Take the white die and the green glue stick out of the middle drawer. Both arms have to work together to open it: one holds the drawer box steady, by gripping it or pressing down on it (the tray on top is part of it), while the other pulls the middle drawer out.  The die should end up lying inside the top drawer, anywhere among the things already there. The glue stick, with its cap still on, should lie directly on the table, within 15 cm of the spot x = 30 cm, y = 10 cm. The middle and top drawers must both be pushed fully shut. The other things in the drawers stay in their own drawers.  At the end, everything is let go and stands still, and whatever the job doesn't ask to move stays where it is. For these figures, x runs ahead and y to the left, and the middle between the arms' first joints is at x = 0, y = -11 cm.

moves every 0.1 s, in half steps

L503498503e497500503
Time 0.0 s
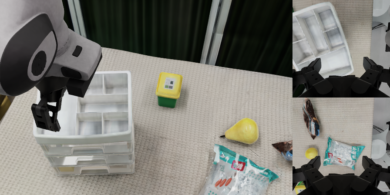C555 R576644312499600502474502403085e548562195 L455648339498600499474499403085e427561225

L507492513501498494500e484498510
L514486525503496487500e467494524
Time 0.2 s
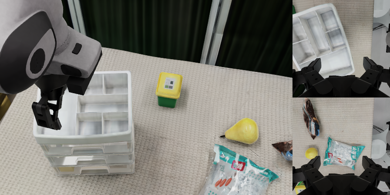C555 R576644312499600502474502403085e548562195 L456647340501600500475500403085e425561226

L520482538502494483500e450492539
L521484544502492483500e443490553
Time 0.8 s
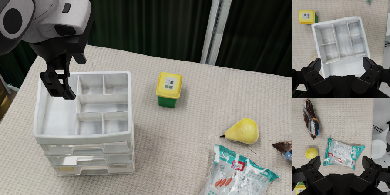C555 R576644312499600502474502403085e548562195 L461644356521598501488504401085e410559243

L503514565495484489500e468498580
L499518562496484493500e478500571
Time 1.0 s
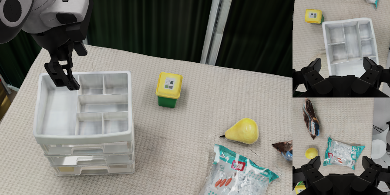C555 R576644312499600502474502403085e548562195 L461645363524597501494502400085e407559251

L497520554497486495500e484502561
L495520548496488499500e493500555
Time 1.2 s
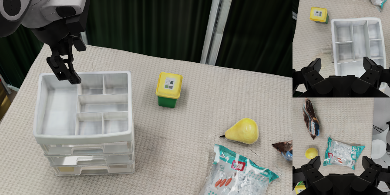C555 R576644312499600502474502403085e548562195 L460647368526597501499501400085e406559257

L499516537498490499500e498500542
L497510523498494500500e500500525
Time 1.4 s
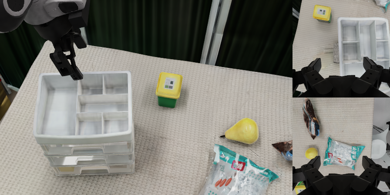C555 R576644312499600502474502403085e548562195 L460649371526596501502500400085e406559260

L498504509e500500508
hold
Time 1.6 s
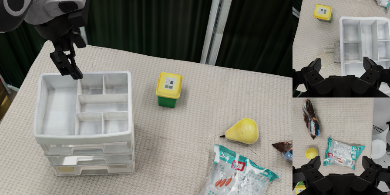C555 R576644312499600502474502403085e548562195 L460649372526597501503500400085e405559261

hold
hold
hold
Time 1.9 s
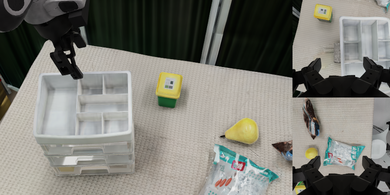C555 R576644312499600502474502403085e548562195 L460649372526597501503500400085e405559261

R471514509502482500460 L500504502500500500460
R442526516503466497460 L502510500500500500460
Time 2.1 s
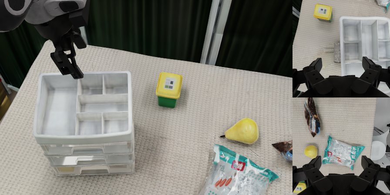C555 R573646313499600503483503401077e549562195 L460650372526597500503500400077e406559261

R408544526505450495460 L504518499500500500460
R396550531507440494464 L506524501502500500460
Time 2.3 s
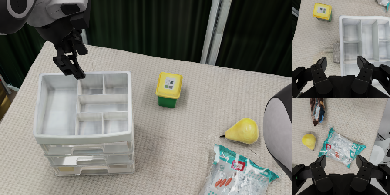C555 R562650316501600505504505400058e552562195 L460651372525597500503500400058e406559262

R391554535507438496473 L506528501502500500465
R391554533507438496482 L506528501502500500475
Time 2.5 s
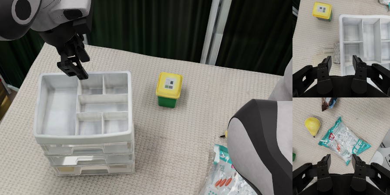C555 R551656319501600508528507404040e555560199 L461654371525597501503500400039e407559263

R387554527509440494492 L506526501500500498484
R382556524510442491500 L507524502500498498494
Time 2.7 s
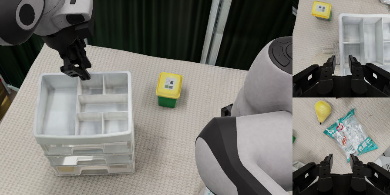C555 R539661322502599512549509413035e557558204 L461657371525597501504500400028e408559263

R382558516514444488500 L506522501
R384558514516446488500 L506520501
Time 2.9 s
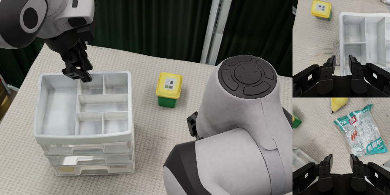C555 R526667323503598517567511426036e556557209 L462659371525597501504500400028e409558264

R384556507518450488500 L508520500
R382556504519452485500 L507520502
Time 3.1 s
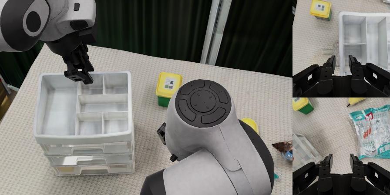C555 R513673324504597525580512442036e554555215 L462661371525597501504500400028e409558265

R383558500523456484500 L506520501
R382558498525458486500 L504516501
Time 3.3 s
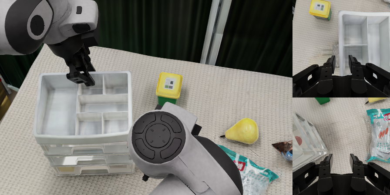C555 R501679323504594533590511457036e549555222 L463662371525597501504500400028e410558266

R384558497525460486500 L502508501501502498472
R382556496525462484500 L500504502502502500472
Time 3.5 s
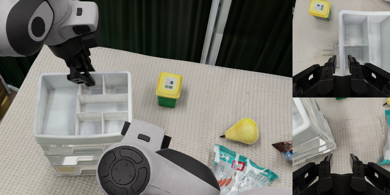C555 R490684322504591541595509471036e543555229 L463663372525597501503500400020e411558266

R396552494523466484500 L500502500500500500475
R411536499520472491500e505510616 L500502500500500500485
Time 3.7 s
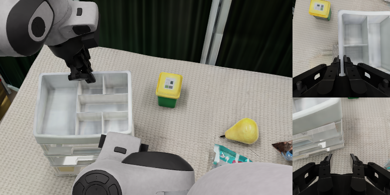C555 R482688321504588547598506481036e542556239 L463663371525597501503500400005e411558266

R396542496524468490500e521526653 L500502500500500500494
R424528502517478494500e516524618 L500502502500500500495
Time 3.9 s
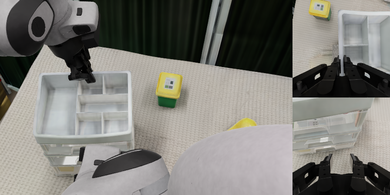C555 R473692320502585553600503491036e543558250 L463663371525597501504500400005e411558266

R426528499516480496500e508532609 L500502502500500500495
R432526500517476492500
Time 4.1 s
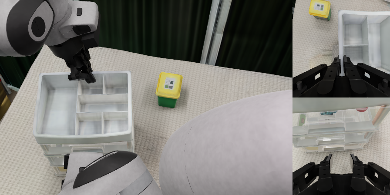C555 R466694320499582558600501500036e544561261 L463663372525597501504500400005e411558266

R452524495511486495500
R484512500
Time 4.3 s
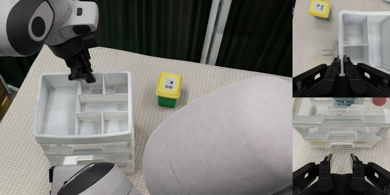C555 R462697319498580560600500503036e542564267 L463663372525597501504500400005e411558266

R507494511
R502496501
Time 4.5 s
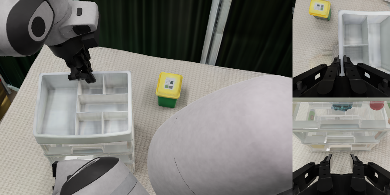C555 R462696320498580560600500503036e543563266 L463663372525597501504500400005e411558266

R497502495
hold
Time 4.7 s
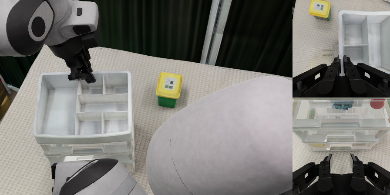C555 R462696320498580560600500503036e543563266 L463663372525597501504500400005e411558266

hold
hold
R497508521
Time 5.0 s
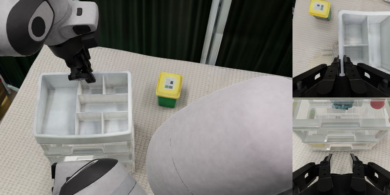C555 R462697320498580560600500503036e543564267 L463663372525597501504500400005e411558266

R496516542
R496522550
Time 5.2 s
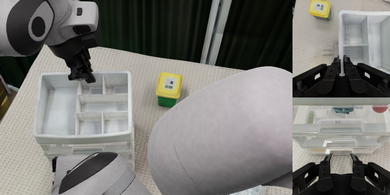C555 R462698325498580560600500503036e543566271 L463663372525597501504500400005e411558266

R496520542
R494508528
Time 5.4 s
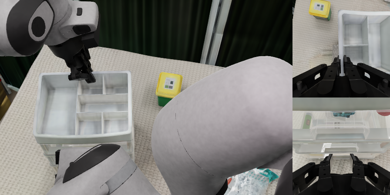C555 R462700329498580560600500503036e544568275 L463663372525597501504500400005e411558266

R495502520
R498504519
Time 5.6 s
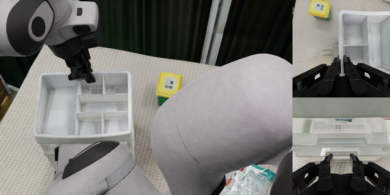C555 R461700331498580560600500503036e544569276 L463663372525597501504500400005e411558266

R501504520
R499504513500500500540
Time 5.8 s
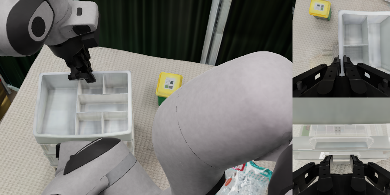C555 R461701333498580560600500503038e544570277 L463663372525597501504500400005e411558266

R499502504500500500540
R500504502500500500540
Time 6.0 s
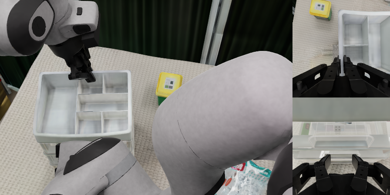C555 R461701333498580560600500503050e544570278 L463663372525597501504500400005e411558267

R499502504502500500538 L501502496
R499500504502500500531
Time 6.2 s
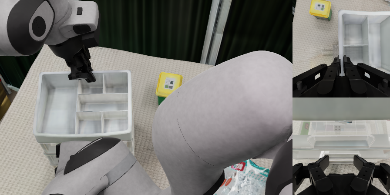C555 R461702333498580560600500503055e544570278 L463663372525597501504500400005e411558267

R499498504502500500530
R500498473496500499530
